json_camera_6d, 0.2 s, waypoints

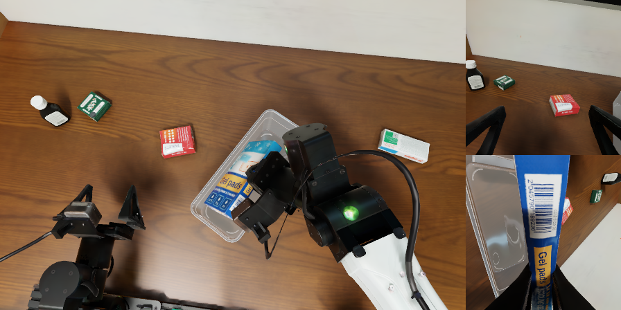R 40 40 572, -48 -10 87, -65 -63 -42, 15. L -244 72 595, 6 -90 43, 99 1 -12, 89. Camera 761, -1 -31 -95
{"right": {"position": [0.040, 0.040, 0.572], "rotation": [-0.596, 0.766, -0.239, -0.646, -0.635, -0.424], "gripper": 0.015}, "left": {"position": [-0.244, 0.072, 0.595], "rotation": [-0.109, -0.429, -0.897, 0.992, 0.007, -0.124], "gripper": 0.089}}

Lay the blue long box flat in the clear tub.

{"right": {"position": [0.042, 0.067, 0.629], "rotation": [-0.617, 0.743, -0.261, -0.648, -0.667, -0.366], "gripper": 0.009}, "left": {"position": [-0.244, 0.072, 0.594], "rotation": [-0.109, -0.429, -0.897, 0.992, 0.007, -0.124], "gripper": 0.089}}
